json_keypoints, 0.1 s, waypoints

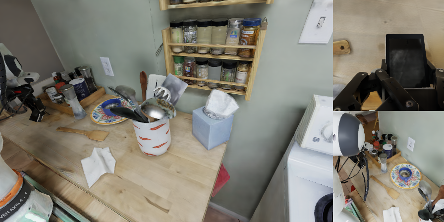R 299 416 79, 1 1 -100, -9 100 1, 58. Camera 36 -538 530, 68 43 -59, 47 -88 -9
{"arm": {"points": [298.4, 414.8, 198.9, 302.9, 376.9, 78.6, 295.7, 454.4, 79.2]}}

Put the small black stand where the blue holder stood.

{"arm": {"points": [309.2, 492.0, 196.0, 311.3, 472.9, 76.1, 308.1, 510.8, 76.0]}}
